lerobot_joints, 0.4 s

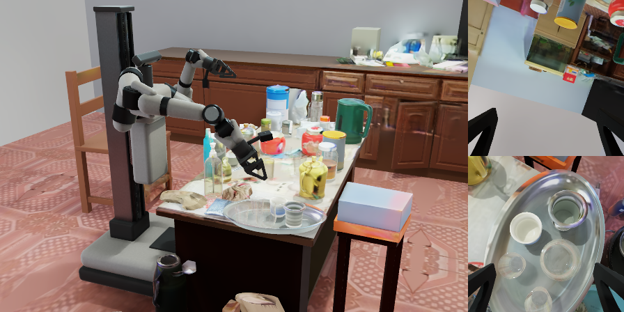R joints -77 54 -65 -72 67 40 -28, 583 -298 190, 54 30 -79, 50 -87 0, 89. L joints 34 66 126 -141 19 -49 -78, 274 255 404, 93 1 -36, -13 94 -31, 89. Camera 1005 -1714 786, -32 88 -34, 94 34 0
{"right_j1.pos": -77.1, "right_j2.pos": 53.7, "right_j3.pos": -64.6, "right_j4.pos": -71.9, "right_j5.pos": 66.7, "right_j6.pos": 40.5, "right_j7.pos": -28.4, "right_grip.pos": 99, "left_j1.pos": 33.7, "left_j2.pos": 66.4, "left_j3.pos": 126.4, "left_j4.pos": -141.2, "left_j5.pos": 18.8, "left_j6.pos": -48.7, "left_j7.pos": -78.4, "left_grip.pos": 99}

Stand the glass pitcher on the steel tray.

{"done": true}
